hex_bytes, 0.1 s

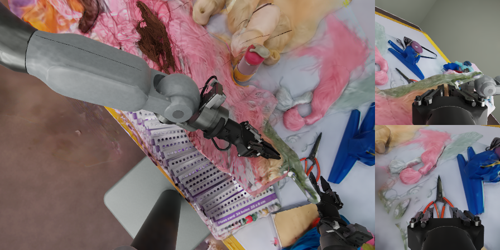R 449 698 -97, 27 72 64, 92 0 -39, 38. L 219 487 -17, 87 30 -40, -12 -66 -74, 11. Camera 760, 0 99 12, 100 0 0

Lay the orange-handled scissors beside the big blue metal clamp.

82188A77180080080091C79E7EC89785B7A3826FFF
